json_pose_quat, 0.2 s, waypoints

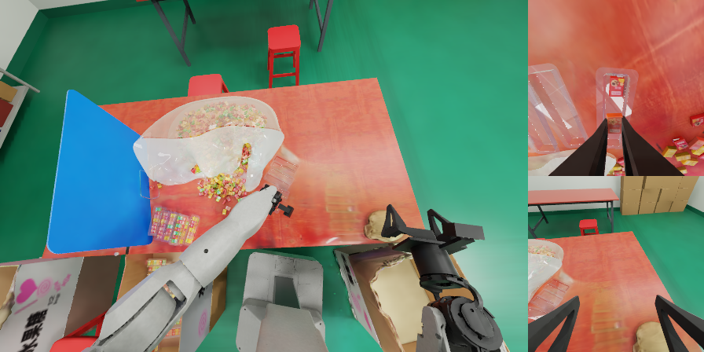R 436 -251 386, 92 -2 -40, -2 -100 0, 89. L 466 118 41, 2 5 -100, -93 38 0, 15. Base. Head 15 60. Camera 353 67 840, 29 11 -95, 13 -99 -8
{"right": {"position": [0.436, -0.251, 0.386], "rotation": [0.005, 0.835, -0.006, 0.550], "gripper": 0.089}, "left": {"position": [0.466, 0.118, 0.041], "rotation": [0.022, -0.558, 0.830, 0.013], "gripper": 0.015}, "base": [0.000, 0.000, 0.000], "head": [0.261, 1.049]}

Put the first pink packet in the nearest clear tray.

{"left": {"position": [0.466, 0.118, 0.039], "rotation": [0.021, -0.552, 0.833, 0.011], "gripper": 0.013}}
